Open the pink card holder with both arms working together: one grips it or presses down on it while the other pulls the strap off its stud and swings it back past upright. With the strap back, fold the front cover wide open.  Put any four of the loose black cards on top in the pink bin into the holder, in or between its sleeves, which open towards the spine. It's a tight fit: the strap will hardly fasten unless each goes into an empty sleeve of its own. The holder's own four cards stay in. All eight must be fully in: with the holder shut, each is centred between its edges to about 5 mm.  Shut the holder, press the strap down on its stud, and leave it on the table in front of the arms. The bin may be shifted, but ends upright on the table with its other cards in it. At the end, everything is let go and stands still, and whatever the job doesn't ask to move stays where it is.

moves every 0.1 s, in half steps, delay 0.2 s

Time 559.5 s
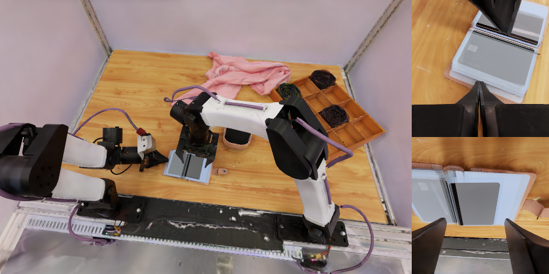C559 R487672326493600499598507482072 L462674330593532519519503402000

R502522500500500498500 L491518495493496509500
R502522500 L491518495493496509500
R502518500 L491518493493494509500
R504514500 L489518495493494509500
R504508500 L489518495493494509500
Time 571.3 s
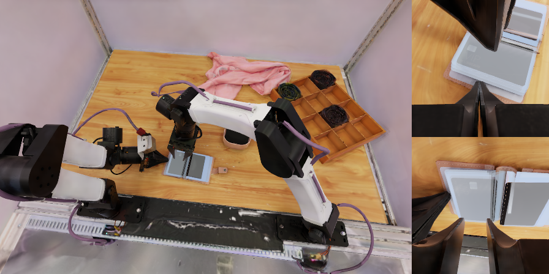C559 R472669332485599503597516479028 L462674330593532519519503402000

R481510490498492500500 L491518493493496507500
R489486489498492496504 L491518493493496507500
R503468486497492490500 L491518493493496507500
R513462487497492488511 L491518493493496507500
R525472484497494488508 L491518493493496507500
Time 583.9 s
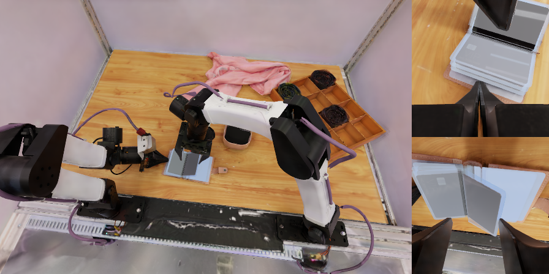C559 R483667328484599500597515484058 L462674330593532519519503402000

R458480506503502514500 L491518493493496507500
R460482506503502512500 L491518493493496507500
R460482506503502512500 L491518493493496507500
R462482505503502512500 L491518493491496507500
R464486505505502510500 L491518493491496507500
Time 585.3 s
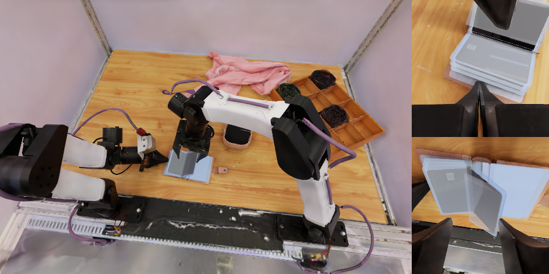C559 R481665329482598501597518484056 L462674330593532519519503402000

R435516510503502506488 L491518493493496507500
R472554497493504487481 L491518493493496507500
R499572490487504471488 L491518493493496507500
R513564487487504469490 L491518493491496507500
R523550486489504469500 L491518493493496507500
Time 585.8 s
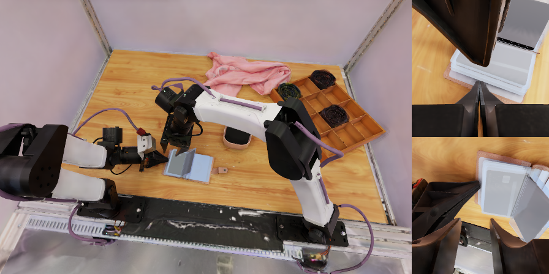C559 R465664332469595506594532486028 L462674330593532519519503402000

R536542481489504467500 L491518493493496507500
R542542480489504467500 L491518493493496507500
R552524479488504461504 L491518493491496507500
R560508478490504457500 L491518493493496507500
R570506478490504455511 L491518493493496507500
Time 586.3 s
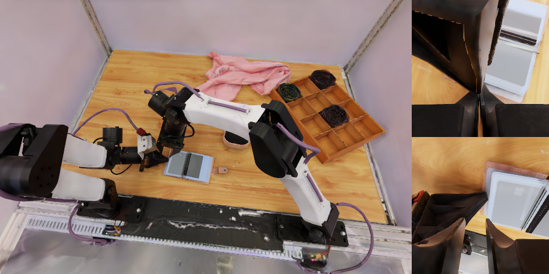C559 R462667333471595504594530486026 L462674330593532519519503402000

R578508475490504457509 L491518493493496507500
R588518470488504457506 L491518493493496507500
R584522472488504459500 L491518493491496507500
R582518476490504461508 L491518493493496507500
R582516476490504461508 L491518493493496507500
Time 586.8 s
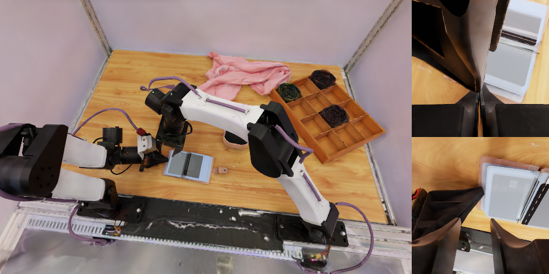C559 R464665332477597504596524485037 L462674330593532519519503402000

R584514476490502461506 L491518493493496507500
R586512476491502463500 L491518493493496507500
R586510478491502463500 L491518493491496507500
R582508478491502465500 L491518493493496507500
R577504481493502467500 L491518493493496507500
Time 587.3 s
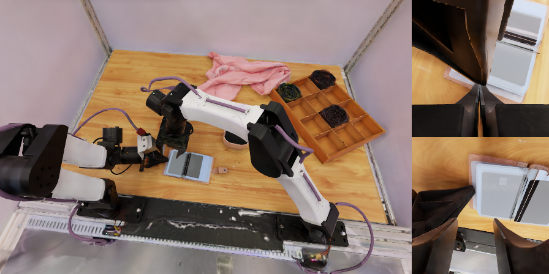C559 R466666331481598502597519485045 L462674330593532519519503402000

R573502481493502468500 L491518493493496507500
R571502482493502468500 L491518493491496507500
R571502482493502470500 L491518493491496507500
R568502480493502470500 L491518493493496507500
R564500480493500472500 L491518493493496507500
R555496481492500477500 L491518493491496507500
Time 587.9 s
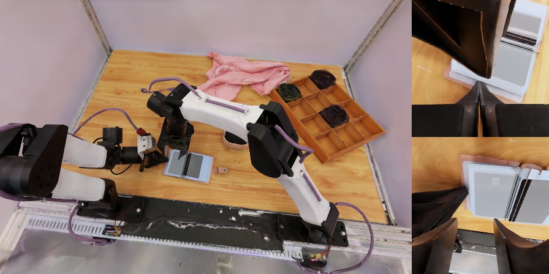C559 R469666331485599502598516484045 L462674330593532519519503402000

R545496482492500481500 L491518493491496507500
R535496483493500485500 L491518493493496507500
R525498486493500489500 L491518493493496507500
R515498491495500494500 L491518493493496507500
R506498495 L491518493493496507500
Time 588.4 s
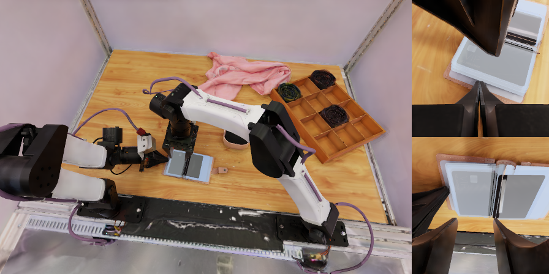C559 R474666329494600501598506484045 L462674330593532519519503402000

L491518493493496507500
L491518493491496507500
L491518493491496507500
L491518493491496507500
R510512497498500502513 L491518493493496507500
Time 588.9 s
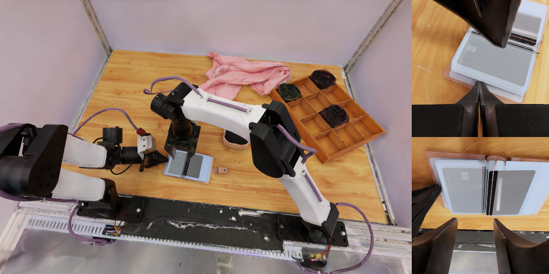C559 R476666329495600500599505484045 L462674330593532519519503402000

R522522496498500502513 L491518493493496507500
R530528495498500504523 L491518493493496507500
R520526502503500508515 L491518493491496507500
R509522507503498512510 L491518493491496507500
R495514507503498512500 L491518493493496507500
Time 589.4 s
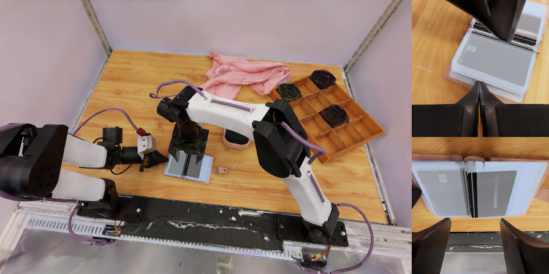C559 R483669327498600498598501483071 L462674330593532519519503402000

R491512507503498510513 L491518493493496507500
R492514505503498510513 L491518493491496507500
R498516500501498508510 L491518493491496507500
R502516500501498508500 L491518493493496507500
R500514504501500508500 L491518493493496507500
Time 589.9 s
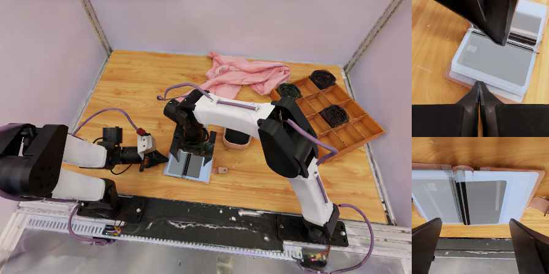C559 R485671327496600499598503483084 L462674330593532519519503402000

R496512504501498508500 L491518493491496507500
R492508503501498508500 L491518493493496507500
R488506501501498508500 L491518493493496507500
R488504499501498506500 L491518493493496507500
R490504499 L491518493491496507500
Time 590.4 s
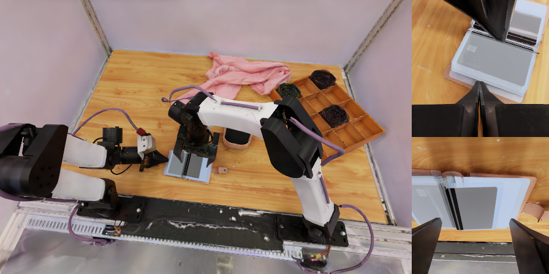C559 R487673328495600500598504483084 L462674330593532519519503402000

R490504499 L491518493491496507500
R490504499 L491518493493496507500
R494504499 L491518493493496507500
R496502498 L491518493491496507500
L491518493491496507500
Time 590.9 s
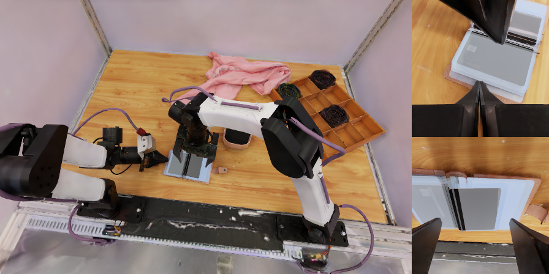C559 R485673328493600500598507483084 L462674330593532519519503402000

L491518493493496507500
L491518493493496507500
L491518493493496507500
L491518493491496507500
L491518493491496507500
L491518493493496507500
L491518493493496507500
L491518493491496507500
L491518493491496507500
L491518493493496507500
R502506500 L491518493493496507500
R502510500 L491518493491496507500
R502514500 L491518493491496507500
R500518498 L491518493493496507500
R498520500500500500494 L491518493491496507500
R498522502500500500494 L491518493491496507500
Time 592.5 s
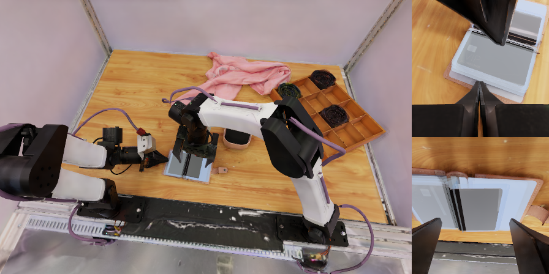C559 R486674327493600500598507483084 L462674330593532519519503402000

R498520502500500500495 L491518493491496507500
R498518502 L491518493493496507500
R498516500 L491518493493496507500
R498514500 L491518493491496507500
R498514500 L491518493491496507500
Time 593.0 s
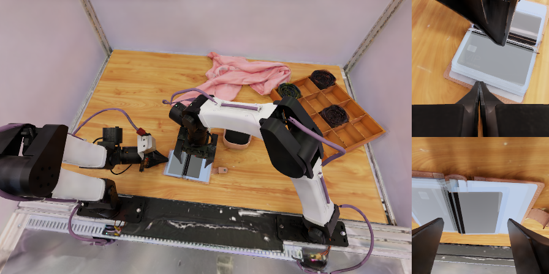C559 R485675328492600500598507483079 L462674330593532519519503402000

R500514500 L491518493491496507500
R500514500 L491518493493496507500
R502512500 L491518493493496507500
R502508498 L491518493491496507500
L491518493491496507500
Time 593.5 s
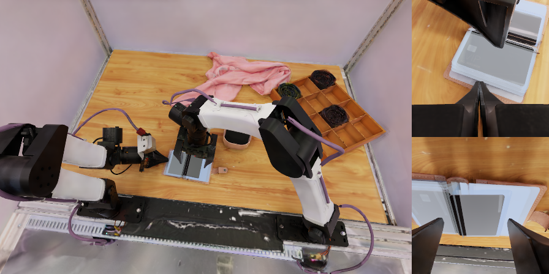C559 R485676328493600500598507484079 L462674330593532519519503402000

L491518493493496507500
L491518493493496507500
R502502500500500500493 L491518493493496507500
R502502500500500500493 L491518493491496507500
R500502500500502500495 L491518493491496507500
L491518493491496507500
L491518493491496507500
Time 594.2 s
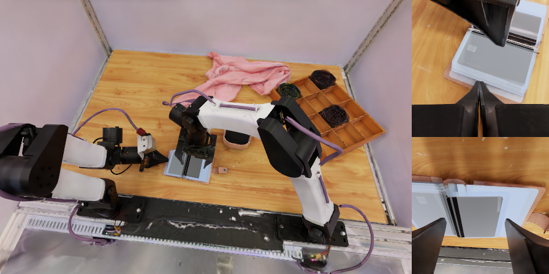C559 R486676328493600500598507484073 L462674330593532519519503402000

L491518493493496507500
R498502500500502502493 L491518493493496507500
R498502500500502502493 L491518493491496507500
R496500502500500502494 L491518493491496507500
R494500505 L491518493493496507500
R494500505 L491518493491496507500
R492500505 L491518493491496507500
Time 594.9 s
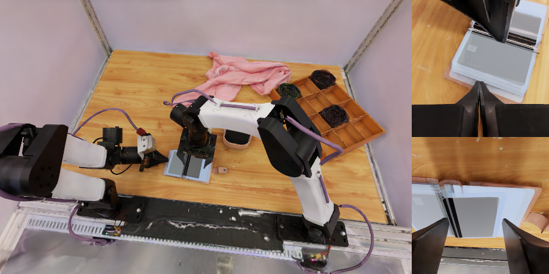C559 R486676327494600499598506483066 L462674330593532519519503402000

R492500505502500502492 L491518493491496507500
R492500505502500502492 L491518493493496507500
R492500505502500504494 L491518493493496507500
R492500505 L491518493493496507500
R492500505 L491518493491496507500
R492500505 L491518493491496507500
R492500505502500502493 L491518493491496507500
R492500505502500502493 L491518493493496507500
R492498505502500504494 L491518493491496507500
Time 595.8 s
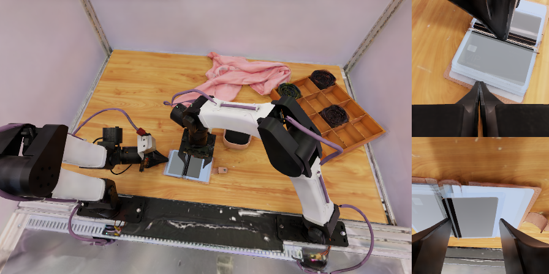C559 R487676327494600498598506483058 L462674330593532519519503402000

R490498505 L491518493491496507500
R490498505 L491518493491496507500
R490498505 L491518493491496507500
R490498505504500504506 L491518493493496507500
R490498505 L491518493493496507500
R492498505 L491518493491496507500
R490498505 L491518493491496507500
R490498505 L491518493491496507500
R490498505 L491518493491496507500
R490498505 L491518493491496507500
R490498505 L491518493493496507500
R496498504502500504514 L491518493493496507500
R502496502502500504508 L491518493491496507500
R506486501502500504505 L491518493491496507500
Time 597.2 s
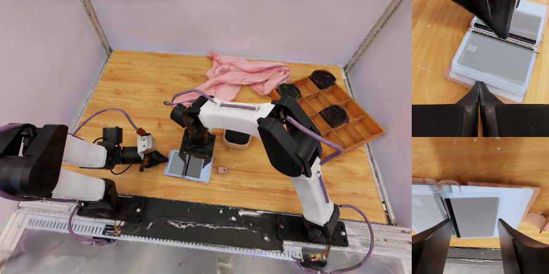C559 R487676327494600498598506483057 L462674330593532519519503402000

R516476501 L491518493491496507500
R514478499502500496500 L491518493491496507500
R514478497501500494500 L491518493491496507500
R516478497501500492500 L491518493493496507500
R518478496501500490500 L491518493493496507500
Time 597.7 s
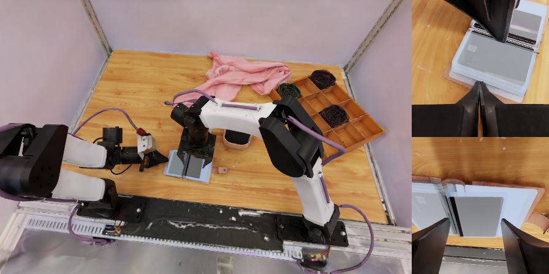C559 R486676328491600499598508483063 L462674330593532519519503402000

R516478497501500490500 L491518493491496507500
R516478497501500492500 L491518493491496507500
R518478496501500492500 L491518493491496507500
R516478497501500492500 L491518493491496507500
R516478497501500492500 L491518493491496507500
R514478497501500494500 L491518493491496507500
R510482495 L491518493493496507500
R505484493 L491518493493496507500
R500486496 L491518493491496507500
R496486498 L491518493491496507500
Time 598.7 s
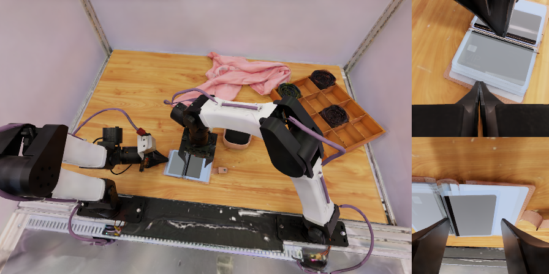C559 R488675327496600500599504483063 L462674330593532519519503402000

R494492501 L491518493491496507500
R496496502 L491518493493496507500
L491518493491496507500
R498504500 L491518493491496507500
R498504500 L491518493493496507500
